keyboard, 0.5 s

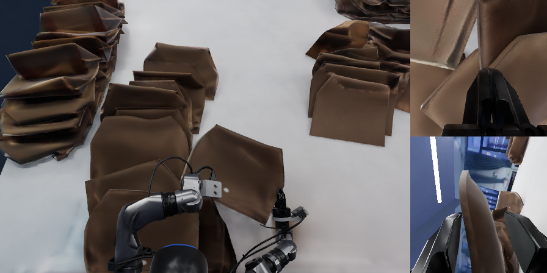R 283 889 279, -6 -36 93, 11 92 37, 43. L -23 830 242, 1 99 10, -1 10 -99, 0. Camera 1028, 2 87 49, 100 -2 0

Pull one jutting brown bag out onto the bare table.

R> x29 L> d14 f9 s25 k2 e4 j2
